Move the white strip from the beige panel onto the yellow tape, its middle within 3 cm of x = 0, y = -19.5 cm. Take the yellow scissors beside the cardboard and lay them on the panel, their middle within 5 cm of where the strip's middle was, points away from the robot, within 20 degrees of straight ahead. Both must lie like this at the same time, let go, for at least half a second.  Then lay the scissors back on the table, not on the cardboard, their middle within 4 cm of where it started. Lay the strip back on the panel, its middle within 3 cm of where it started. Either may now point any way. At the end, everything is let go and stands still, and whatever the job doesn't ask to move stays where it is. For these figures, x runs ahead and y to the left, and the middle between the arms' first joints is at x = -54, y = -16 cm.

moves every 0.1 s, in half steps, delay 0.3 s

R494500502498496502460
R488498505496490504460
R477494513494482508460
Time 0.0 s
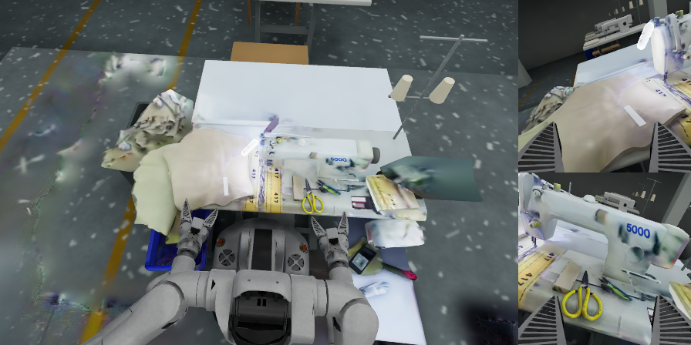C558 R576773368507537593596471504119e543734209 L446767375506536593593531482119e386706239

R467492520493474510467
R459488525489468513476
R454486529489464513495
R448484535489464513500
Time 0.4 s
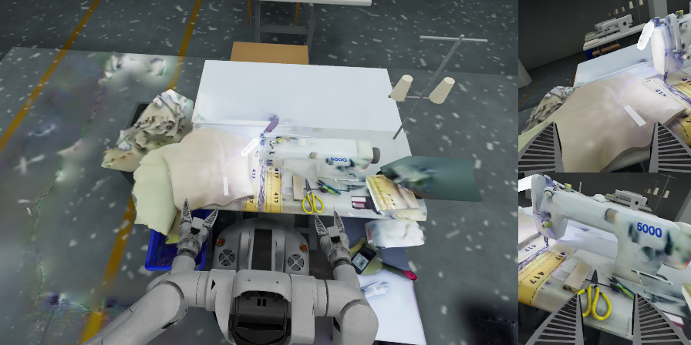C558 R572774369494542590596476518048e549742215 L446767375506536593593531482119e386706239

R448488537487464511500
R448490539487464509500
R446490541485466509500
R443496546482466507500
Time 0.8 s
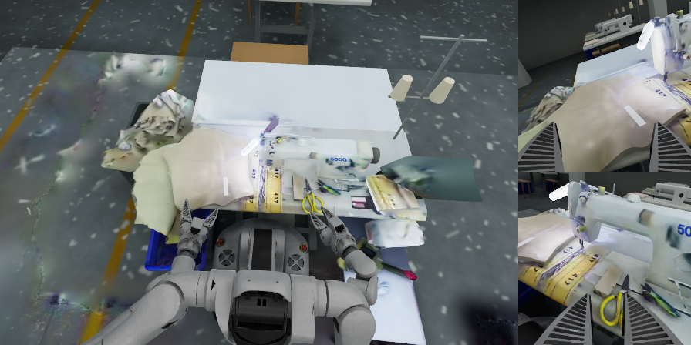C558 R561773373467550580589489543041e568759234 L446767375506536593593531482119e386706239

R435498550482466507500
R433502554482470503500
R433504556482476499500e573472652
R453500547486484497500e551470615
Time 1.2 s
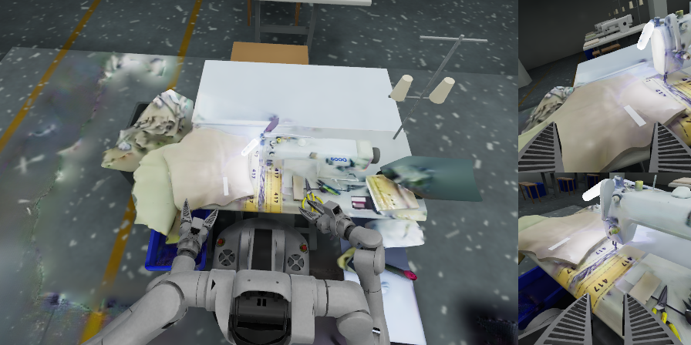C558 R548774380445556562576503565041e588765262 L446767375506536593593531482119e386706239

R478500541492494494500
R474500530494496498500
R474504526494496496500
R476508528494498494500
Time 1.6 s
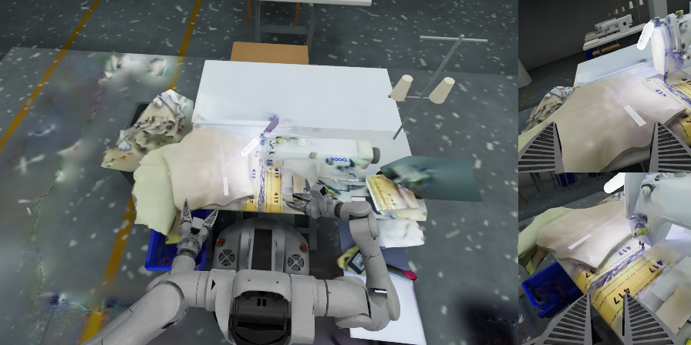C558 R536776388438563547567510574041e600761285 L446767375506536593593531482119e386706239

R478508533494500492500
R466510538492502493500e531448574
R463508546493504490500
R461504554495506488500
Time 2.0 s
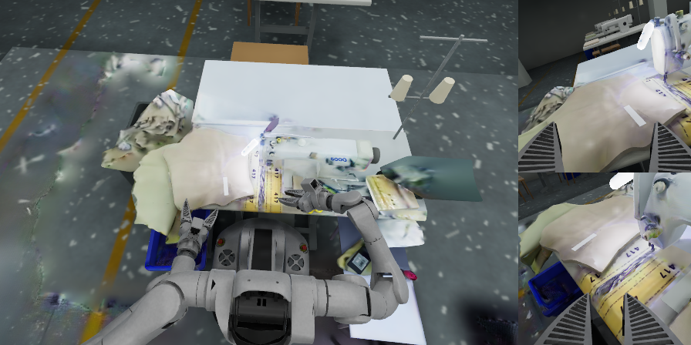C558 R527779391437566541565515575041e606755297 L446767375506536593593531482119e386706239

R451504549495506490500e485462587
R453500551497510490500
R449498549497512490500
R438504540495512490500e444488570
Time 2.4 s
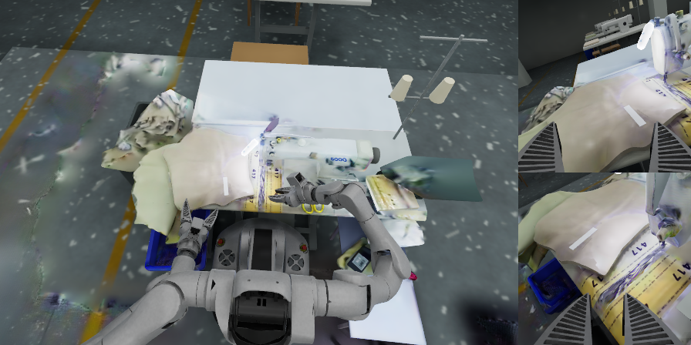C558 R517784397443574537567516572041e605748312 L446767375506536593593531482119e386706239

R438506540497514490500
R435504544497518490500
R426508537495518490500e446476559
R430502534498518492500e455470553
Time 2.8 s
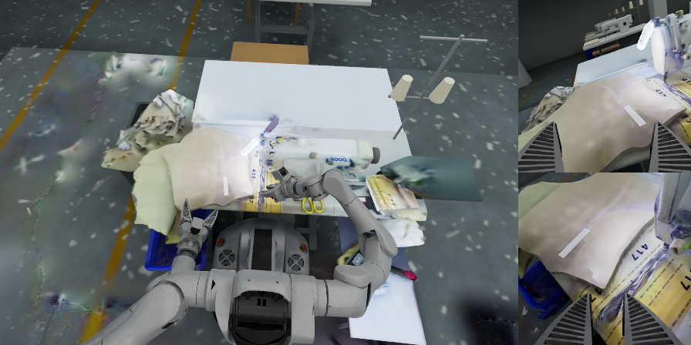C558 R507788404453579539575512565041e596745325 L446767375506536593593531482119e386706239

R444494539502520494500
R444498529502518494500
R448496529502518494500e498406566
R451482543504520494500e484388571
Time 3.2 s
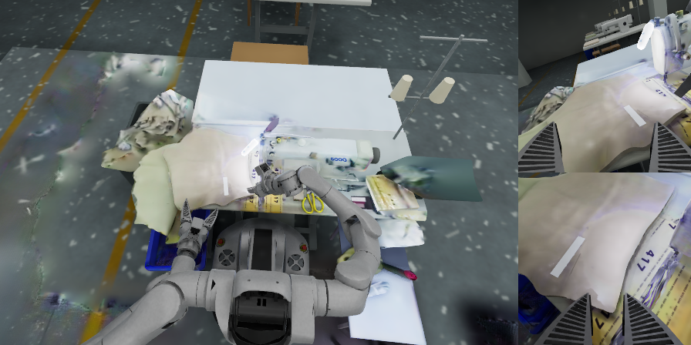C558 R494792409464584541583509554041e587739336 L446767375506536593593531482119e386706239

R443478546504522496500
R427478545506526496500
R416490535506528494500e395390556
R414480539508526494500
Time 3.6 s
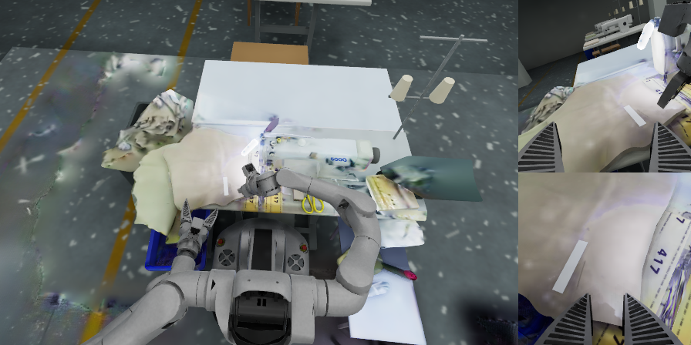C558 R483796413475586543590505543041e581723346 L446767375506536593593531482119e386706239

R418478533508522496500
R441492516504514498500
R458492509504508498500
R482498503e470480500
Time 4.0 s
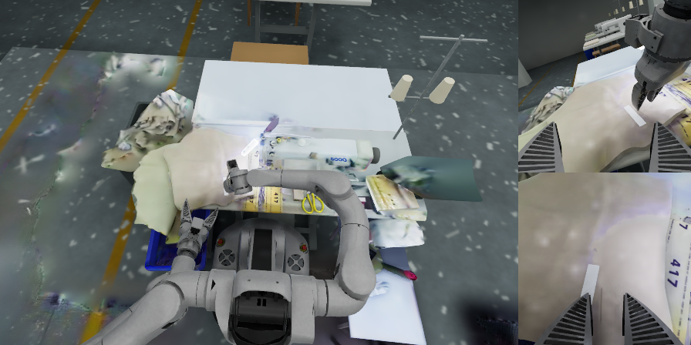C558 R469797418488587548597500525041e564709354 L446767375506536593593531482119e386706239

R492496500e488484501
R498496502
hold
hold
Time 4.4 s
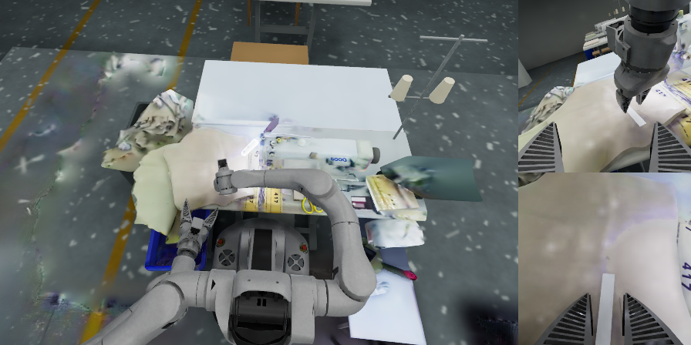C558 R464796419490586550598498521041e555705355 L446767375506536593593531482119e386706239

hold
R498514502498512502495
R498530504498522502495
R500534500500516500495e470494496
R496526498500504500495e480486499
R494508504502500500495
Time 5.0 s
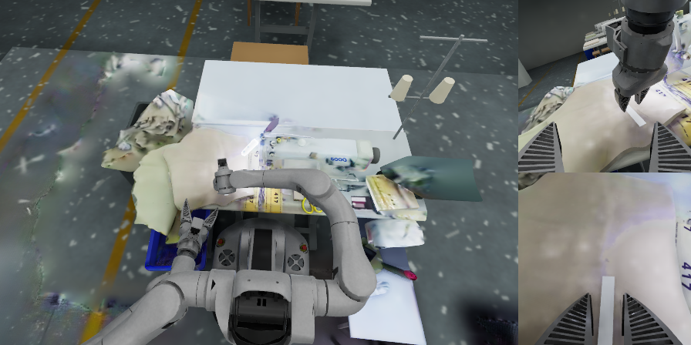C558 R464799420493586550599500514036e553705354 L446767375506536593593531482119e386706239

R498506504502500500495
R500508500
R500508500e492480500
R500506500500500500495e492480500
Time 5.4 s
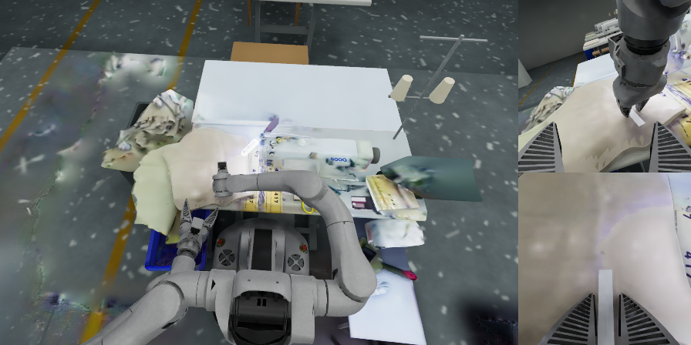C558 R464803419495586550599499512029e549703354 L446767375506536593593531482119e386706239

R500498500500500500495
R500500500500500500495
R500502500500500500495
R500502500500500500495
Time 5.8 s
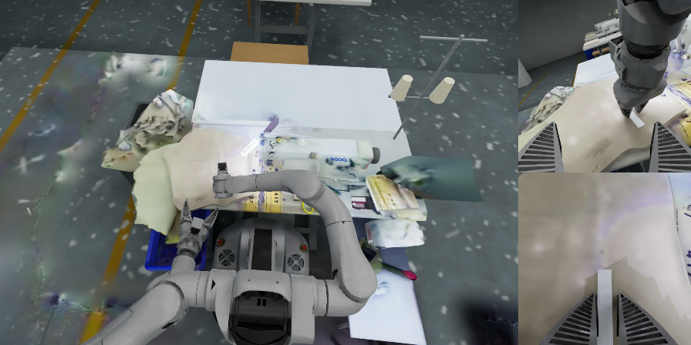C558 R464804420494586550599500512022e548702354 L446767375506536593593531482119e386706239

R500500500500500500495
R500500500500500500495
R500500500500500500495
R500500500500500500495
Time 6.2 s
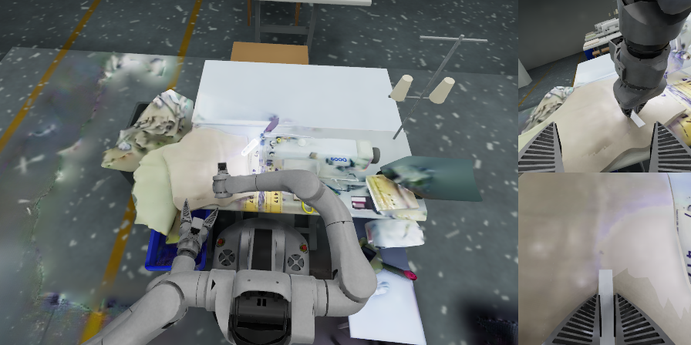C558 R464804420494586550599500512016e548702354 L446767375506536593593531482119e386706239

R500500500500500500495
R500500500500500500495
R500494500500500500509
R500488500
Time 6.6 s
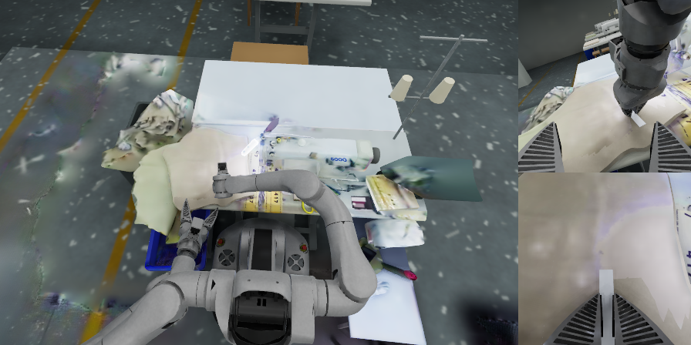C558 R464804420494586550599500512013e548701354 L446767375506536593593531482119e386706239

R500476500
R500466502
R500466502
R502472502
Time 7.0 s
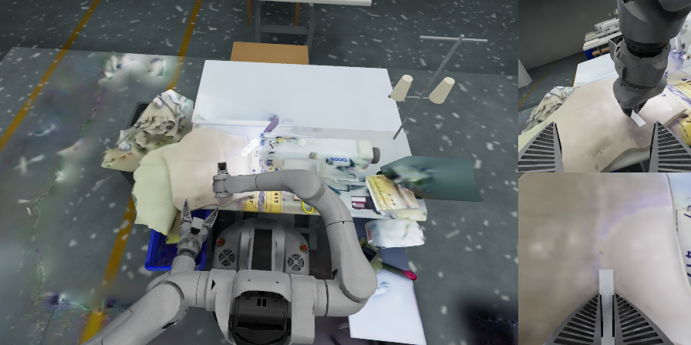C558 R464802419494586550599500512013e549700354 L446767375506536593593531482119e386706239

R502482500e498480502
R500492500e496484500
R498494504
R498496502
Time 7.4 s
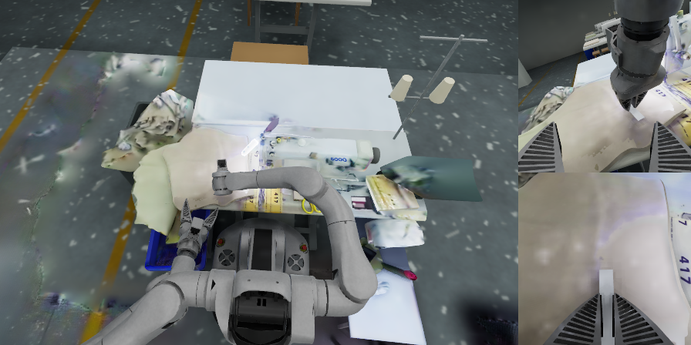C558 R464797419494586550599500512013e549697355 L446767375506536593593531482119e386706239

hold
hold
hold
R510498499
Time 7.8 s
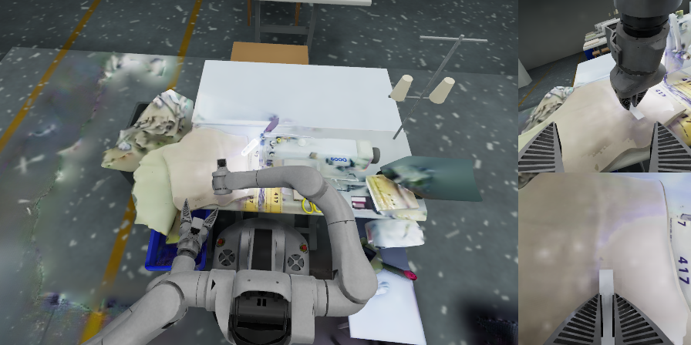C558 R464797419494586550599500512013e550695355 L446767375506536593593531482119e386706239

R522500499
R552500497
R572498496500498500500
R600496496502492500500
R618494495502488500500
R630494494502484500500e625442484
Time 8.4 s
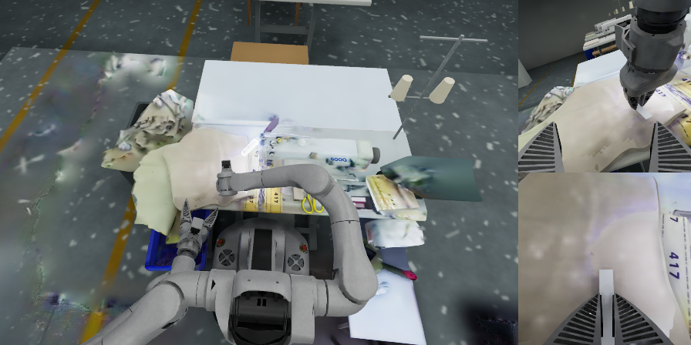C558 R473798417494587549599500513013e559692355 L446767375506536593593531482119e386706239

R630492494502482500500e625444472
R626496492500482500500
R620502491500486500500
R596512492502492500500
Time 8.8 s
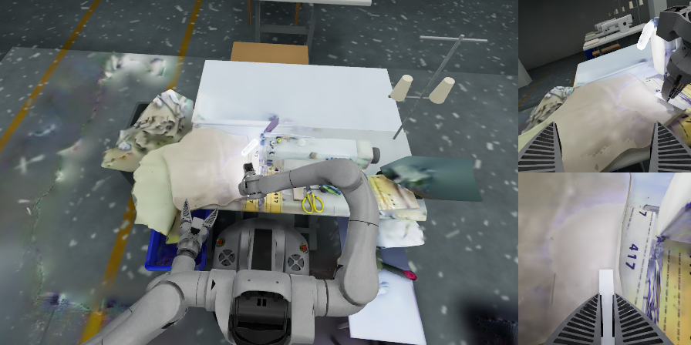C558 R497799415489586549597499524013e581684353 L446767375506536593593531482119e386706239

R572518496
R546524497e543522479
R530524500e531526486
R520528495
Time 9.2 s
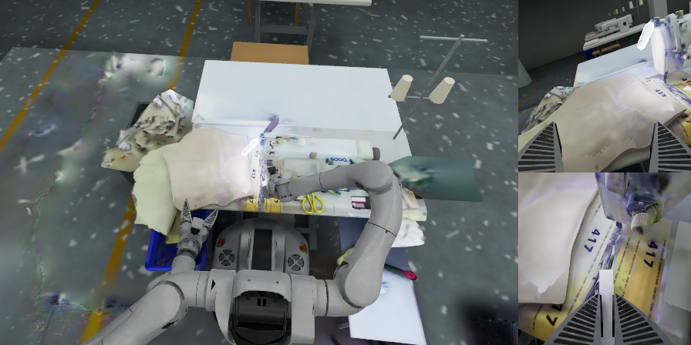C558 R517802412486587548595499531013e597680347 L446767375506536593593531482119e386706239

R514524495
R506518498
R504514500
R504512500
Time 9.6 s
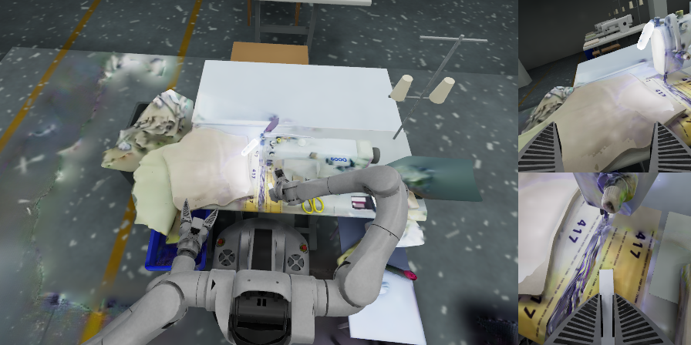C558 R522806412486586548595499530013e602683345 L446767375506536593593531482119e386706239

R502510502
R500506502500498500514
R500502502500498500513
R502502500500498500508
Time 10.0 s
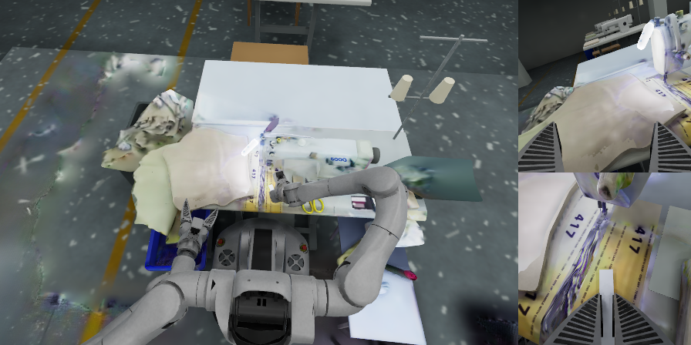C558 R523808412486586548595499530013e602685345 L446767375506536593593531482119e386706239

hold
hold
hold
hold
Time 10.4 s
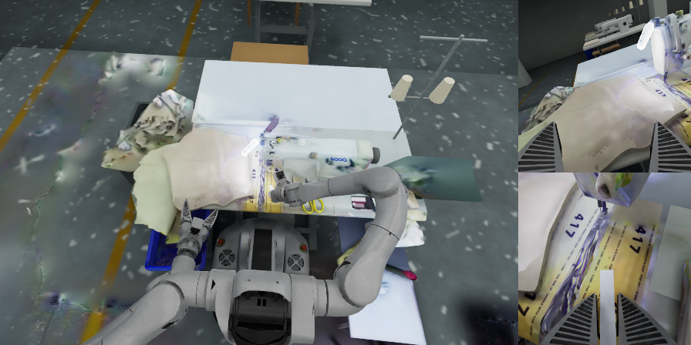C558 R523808412485586548595499531024e603685345 L446767375506536593593531482119e386706239

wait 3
R500490500
R502480500
R518460495500502500516
R535448490500502500516
R573456484498508500509
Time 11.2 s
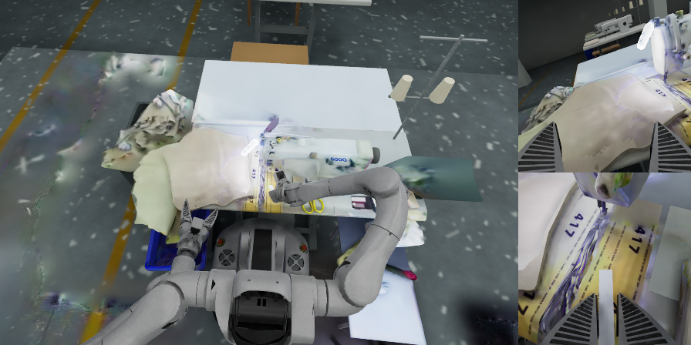C558 R523807412485586548595499532024e604683343 L446767375506536593593531482119e386706239

R599466478496514500500
R611480477494520498500e570504430
R613488477492524498500e564516430
R609500473492520498500
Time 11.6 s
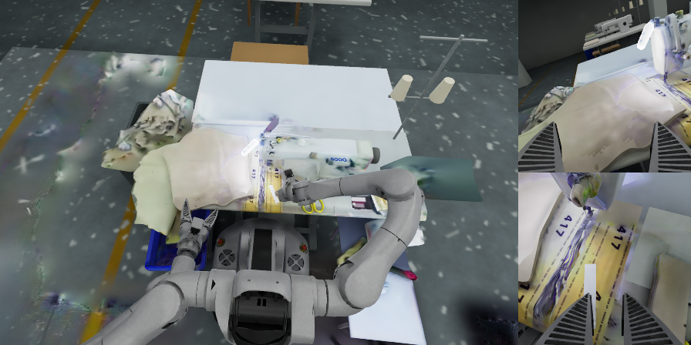C558 R537801407488588547596499527039e612679336 L446767375506536593593531482119e386706239

R601504476494516500500
R577500485498510500500
R560500490
R538500494e524520458
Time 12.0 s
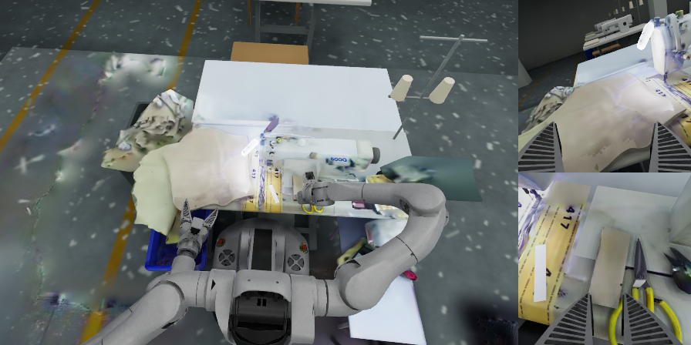C558 R559801402495590543599499514039e623681323 L446767375506536593593531482119e386706239

R526498496e516520469
R512500497
R504500498
hold
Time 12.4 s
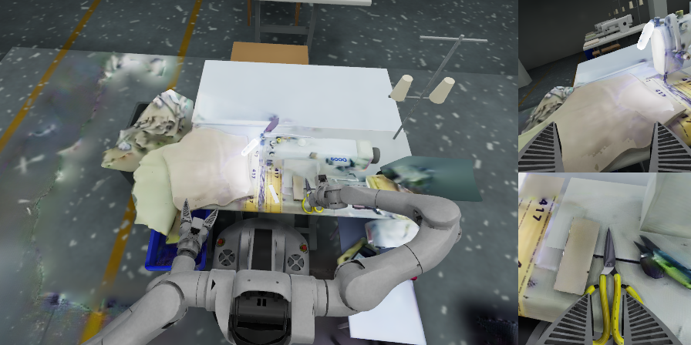C558 R568801400496590543599499512039e628682315 L446767375506536593593531482119e386706239

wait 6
R498514500
R498526498
R500532498
R500530498
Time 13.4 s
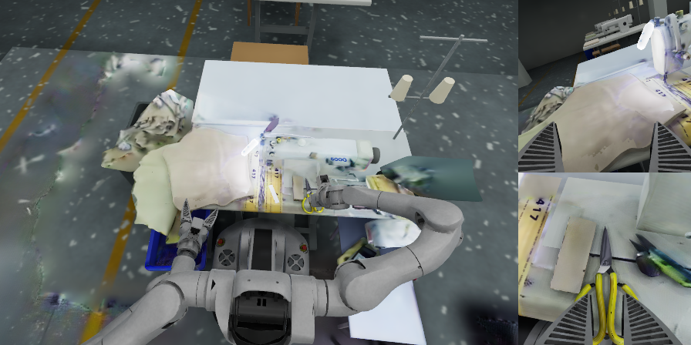C558 R568802400496590543599499512039e628684314 L446767375506536593593531482119e386706239

R500524498
R500518498
R500512500
R500508502
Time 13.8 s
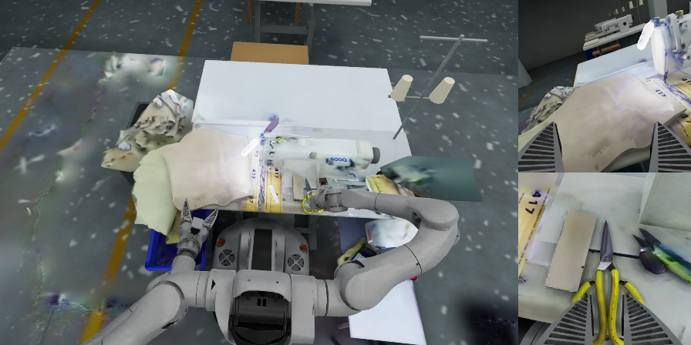C558 R568807400496590543599499512039e628685315 L446767375506536593593531482119e386706239

R500504502500498500476
R500502502500498500476
R502502500500500500488
R502502500500500500489
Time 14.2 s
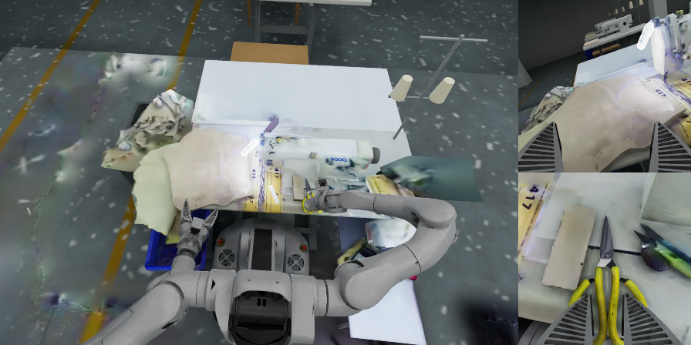C558 R568809400496590543599499513026e628686316 L446767375506536593593531482119e386706239

R502502500500500500489
R502494500
R500486498
R500472500
R498464500
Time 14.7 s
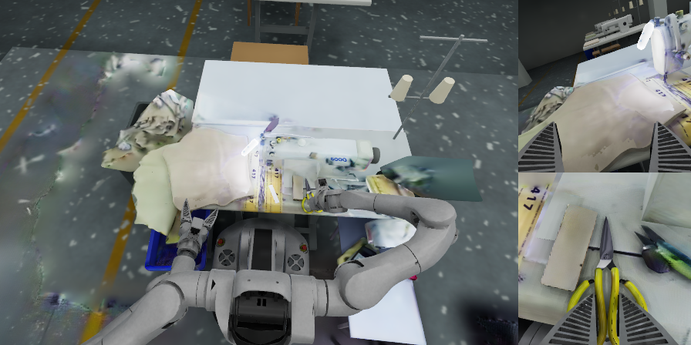C558 R568809400496590543599499513026e628686315 L446767375506536593593531482119e386706239

R498464502
R498468502e505502486
R500480502e505506490
R498494500
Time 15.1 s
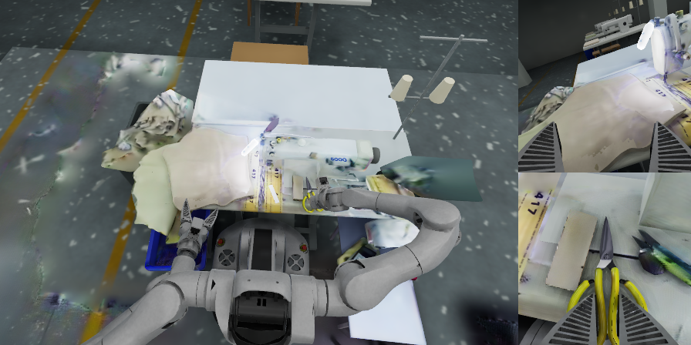C558 R568803400496590543599499513026e629685314 L446767375506536593593531482119e386706239

hold
hold
hold
hold
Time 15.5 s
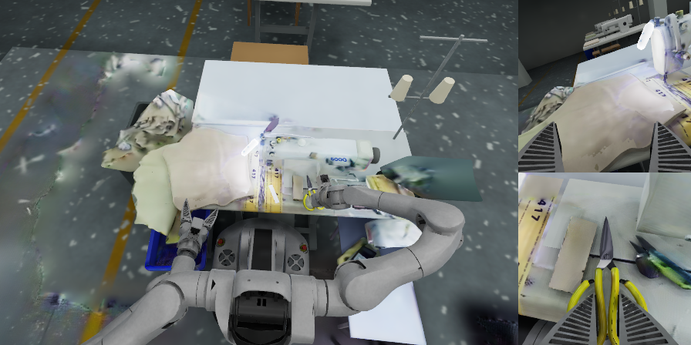C558 R569801400496590543599498513026e629685313 L446767375506536593593531482119e386706239

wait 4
R488496503
R476494505
R448492509
R429492512
R401494512
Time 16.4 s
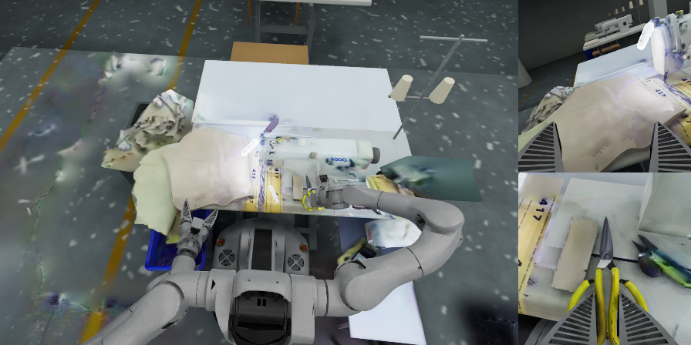C558 R566800400496590543599499513026e627684316 L446767375506536593593531482119e386706239

R384498511
R372502508
R372504508
R370504508500502500490
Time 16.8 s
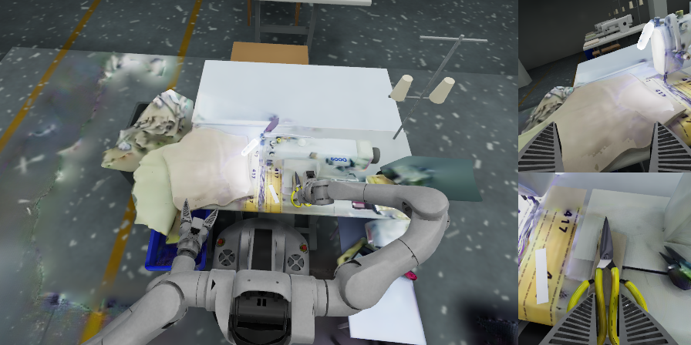C558 R547797403495590543599499512026e619683328 L446767375506536593593531482119e386706239

R372506506
R370506504498504498490
R368506504498506498490e375512560
R366506506500506500490e371512548
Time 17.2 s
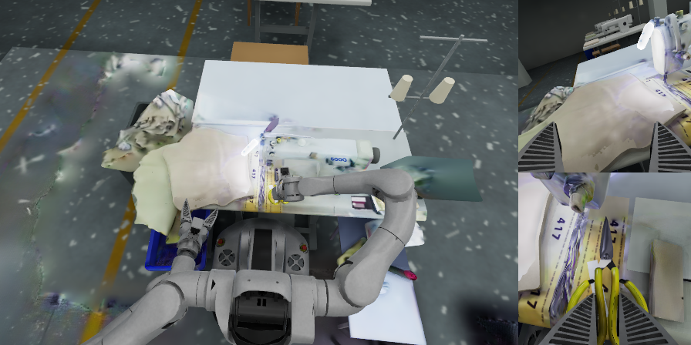C558 R522797406496590543599500510026e601684345 L446767375506536593593531482119e386706239

R366502508502506500490
R368502508
R374504506500504500490
R398506506
